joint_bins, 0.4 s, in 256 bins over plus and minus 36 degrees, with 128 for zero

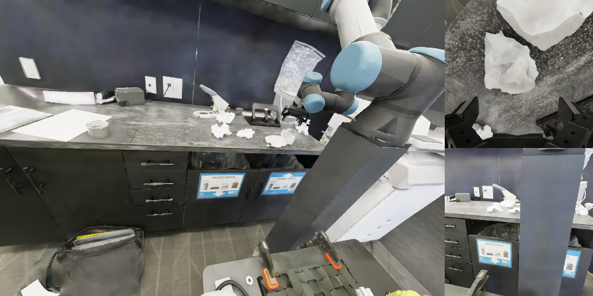R joints -198 -34 143 -223 -99 199, 423 -36 135, 33 -26 -91, 63 78 0, 85. Camera -331 623 431, 80 -27 -53, -21 -96 18

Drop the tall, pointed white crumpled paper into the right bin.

129 129 128 127 128 128 254
